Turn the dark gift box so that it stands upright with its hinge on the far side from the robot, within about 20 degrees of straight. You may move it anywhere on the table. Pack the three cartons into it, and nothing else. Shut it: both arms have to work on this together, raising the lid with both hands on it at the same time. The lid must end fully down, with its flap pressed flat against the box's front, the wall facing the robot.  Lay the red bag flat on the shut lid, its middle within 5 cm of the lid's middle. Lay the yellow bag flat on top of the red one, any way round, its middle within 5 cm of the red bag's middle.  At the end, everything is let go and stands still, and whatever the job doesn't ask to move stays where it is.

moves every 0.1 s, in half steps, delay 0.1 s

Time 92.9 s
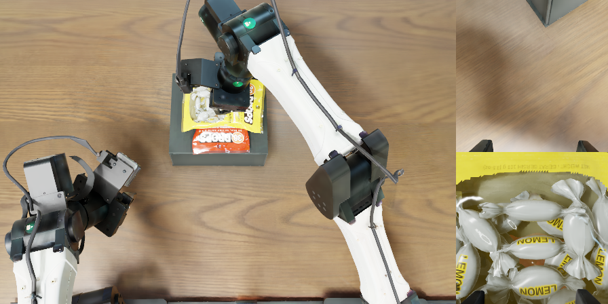C571 R498692344476597499502501600044 L455696301532582547582500443039

hold
hold
hold
hold
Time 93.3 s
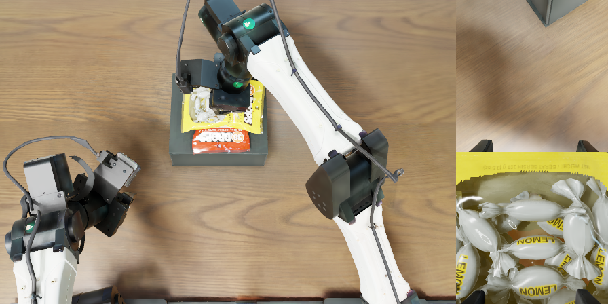C571 R498692344476597499502502600044 L455696301532582547582500443039

hold
R503500499499500497540
R503498499501500498540
R502498501501500498538
R501500503501500498508
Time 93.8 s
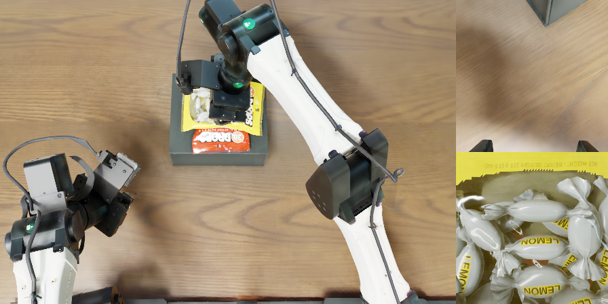C571 R499692343476597498502503600086 L455696301532582547582500443039

R501498504
R501498504
R497498508
R498502506
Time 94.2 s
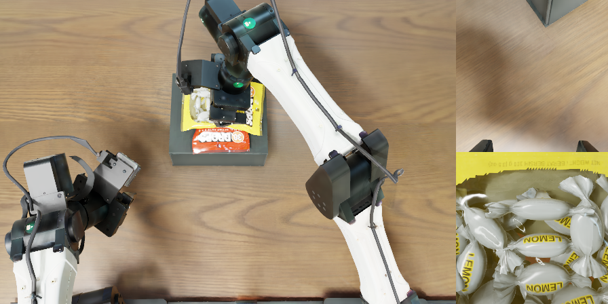C571 R499691343476597498502502600089 L455696301532582547582500443039

R497482503506500502500
R493460502508498507500
R496424501515502512500
R498392499521504518500
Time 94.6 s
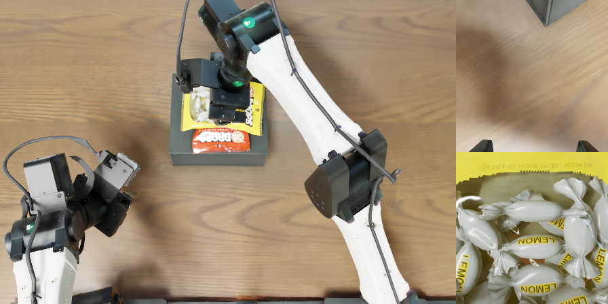C571 R498691344476597499502501600089 L455696301532582547582500443039

R519386494523518519500
R540386489524530521500
R578418473517550517500
R603452463510566514500
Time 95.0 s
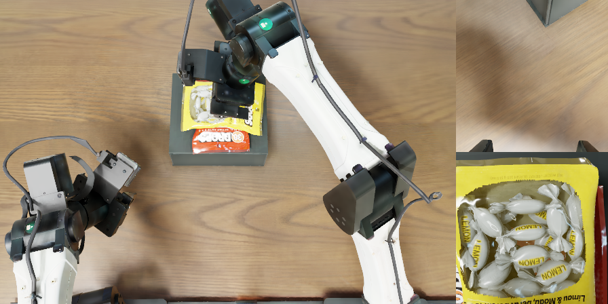C571 R501678342467593514510489599089 L455696301532582547582500443039

R635476451505582515500
R648482443505594517500
R660480434507600522500
R660478434508604524500
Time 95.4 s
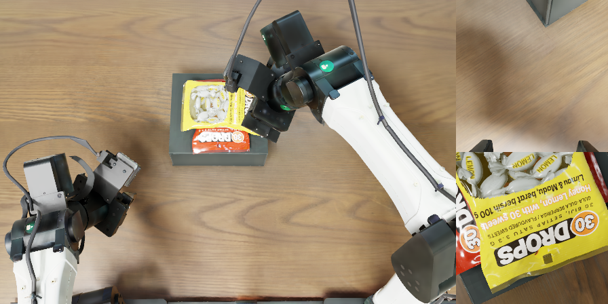C571 R522677333470590531550488586089 L455696301532582547582500443039

R660482432508604524500
R659488432508602524500
R646492436509594522500
R634494440509588522500
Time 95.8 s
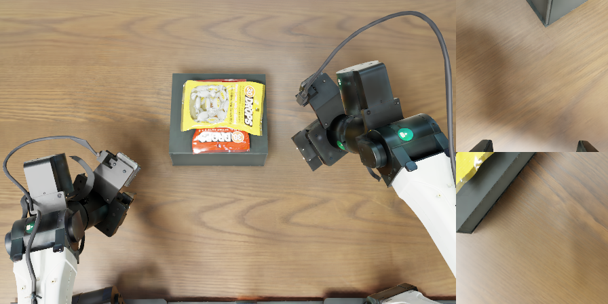C571 R547675321480586547586492551089 L455696301532582547582500443039

R611494453508574520500
R593496461505562517500
R565500472502544511500
R546504478501532509500
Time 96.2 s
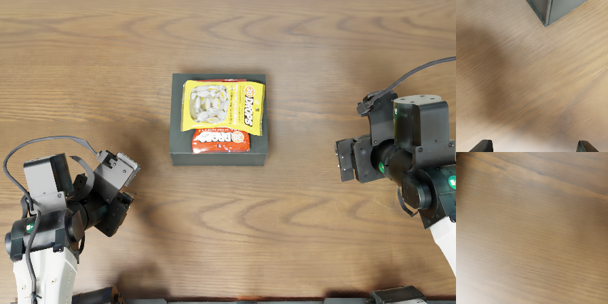C571 R563674316490583555598498520089 L455696301532582547582500443039

R527504484501520504500
R517504487501514503500
R512502490501510503500
R512502490502508501500
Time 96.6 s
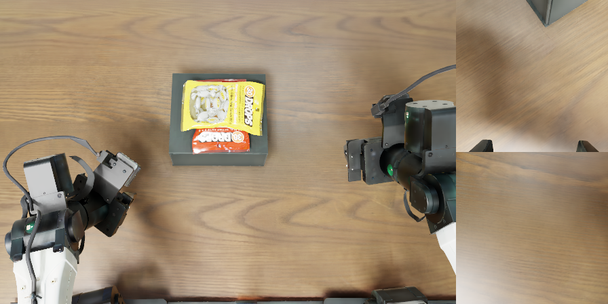C571 R565674315492583555599500515089 L455696301532582547582500443039

R510502489502508501500
R510502491502508501500
R509500493502506501500
R508500496
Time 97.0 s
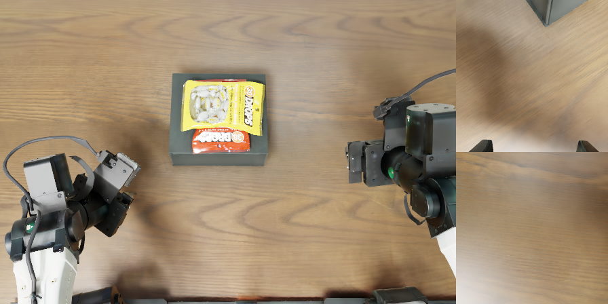C571 R565674314493583556599500513089 L455696301532582547582500443039

R503502499
R500500500
hold
hold
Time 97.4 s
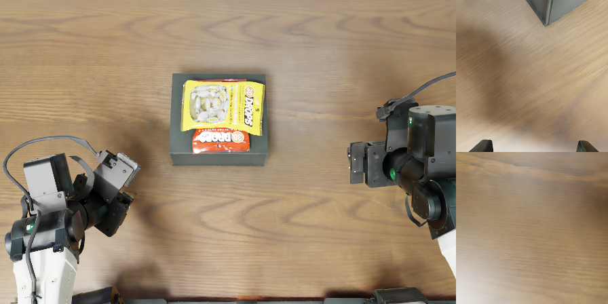C571 R566675314493583556599500512089 L455696301532582547582500443039

hold
hold
hold
hold
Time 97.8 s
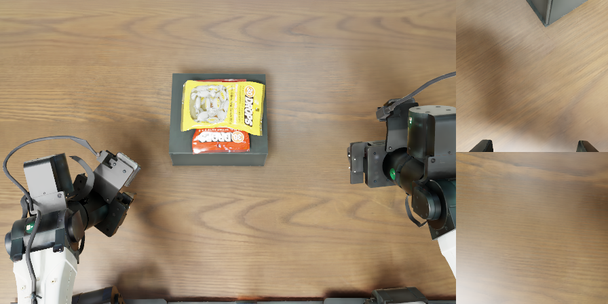C571 R566675314493583556599500512089 L455696301532582547582500443039

hold
hold
hold
hold
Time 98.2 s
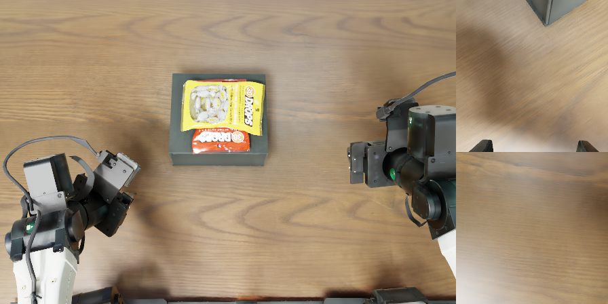C571 R566675314493583556599500512089 L455696301532582547582500443039

hold
hold
hold
hold
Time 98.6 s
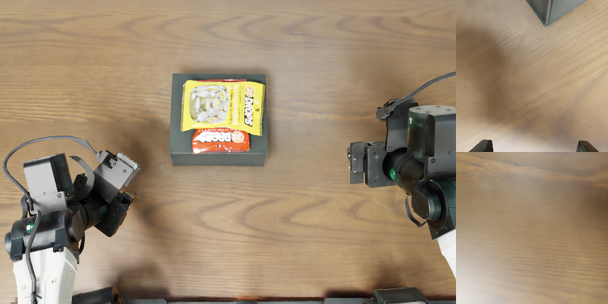C571 R566675314493583556599500512089 L455696301532582547582500443039

done
